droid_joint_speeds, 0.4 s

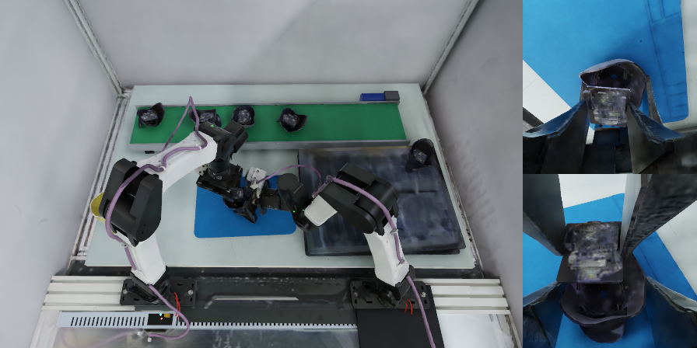R joints 48 121 43 62 -24 -7, 273 94 30, 29 93 -25, 96 -29 1, 76. L joints -32 104 78 -66 -6 -101, 271 117 84, 3 9 -100, 94 -34 0, 39. Camera -173 9 950, 50 2 -86, 1 -100 -2

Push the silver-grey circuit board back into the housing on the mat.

[0.00, 0.00, 0.00, 0.00, 0.00, 0.00, 0.27, -0.01, 0.05, -0.07, 0.12, 0.01, -0.01, 0.67]
